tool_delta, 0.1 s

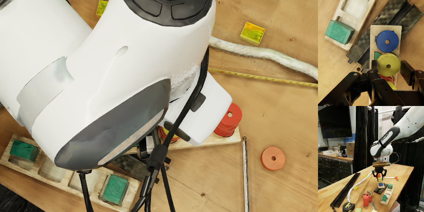R -25 609 138, -9 99 -8, -13 7 99, 35. Camera 677, 0 96 27, 100 0 0

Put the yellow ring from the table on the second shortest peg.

R495501502502499501487
